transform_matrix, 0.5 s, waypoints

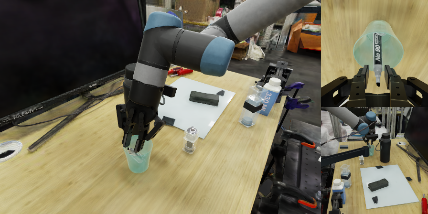R 544 324 107, 0 41 -91, -100 -9 -4, 26. Camera 303 581 450, 45 -70 -56, -83 -56 4
matrix: 0.095 -0.995 0.003 0.544 -0.908 -0.085 0.409 0.324 -0.407 -0.042 -0.912 0.107; gripper: 0.026

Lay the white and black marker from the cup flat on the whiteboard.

matrix: 0.092 -0.996 -0.001 0.541 -0.909 -0.085 0.409 0.326 -0.407 -0.037 -0.912 0.102
